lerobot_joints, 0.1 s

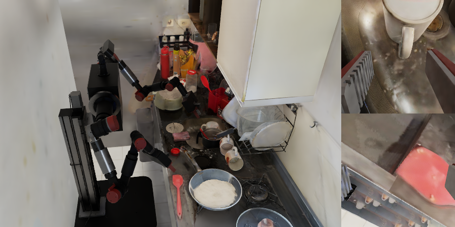R joints 111 -59 -74 -138 42 124 -19, 312 -399 77, 56 2 -83, 50 -81 31, 70. L joints -125 -103 130 -84 -2 87 -20, 588 110 49, 51 -23 -83, -42 -91 -1, 40. Camera 154 -1553 1226, 12 82 -56, 99 -14 0
{"right_j1.pos": 110.9, "right_j2.pos": -59.4, "right_j3.pos": -74.4, "right_j4.pos": -137.6, "right_j5.pos": 42.5, "right_j6.pos": 124.0, "right_j7.pos": -19.5, "right_grip.pos": 100, "left_j1.pos": -125.0, "left_j2.pos": -103.5, "left_j3.pos": 130.3, "left_j4.pos": -84.2, "left_j5.pos": -1.8, "left_j6.pos": 87.1, "left_j7.pos": -19.7, "left_grip.pos": 57}

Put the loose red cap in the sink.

{"right_j1.pos": 110.9, "right_j2.pos": -59.4, "right_j3.pos": -74.4, "right_j4.pos": -137.6, "right_j5.pos": 42.5, "right_j6.pos": 124.0, "right_j7.pos": -19.5, "right_grip.pos": 100, "left_j1.pos": -126.8, "left_j2.pos": -101.9, "left_j3.pos": 128.7, "left_j4.pos": -93.7, "left_j5.pos": -4.0, "left_j6.pos": 97.3, "left_j7.pos": -19.2, "left_grip.pos": 56}
